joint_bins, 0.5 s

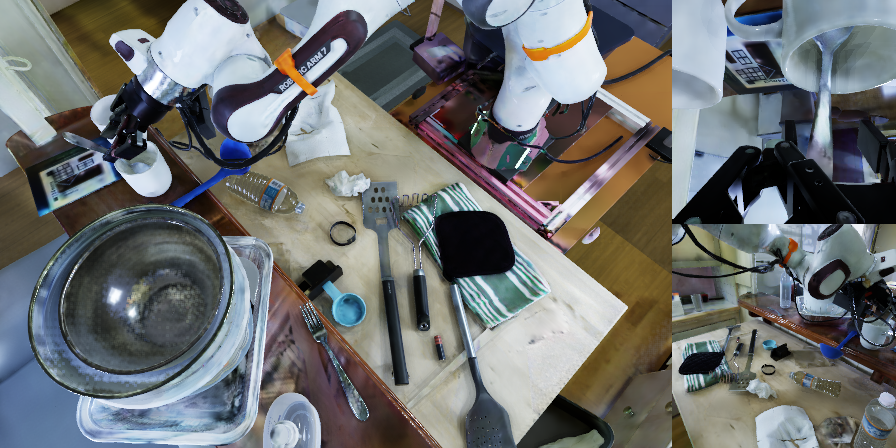R joints -21 31 -5 -90 14 171 -13, 782 -372 296, 70 -32 -64, 41 91 0, 50. Camera 784 248 917, -29 -34 -89, -75 66 0

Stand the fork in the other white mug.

132 100 131 117 118 74 114 145
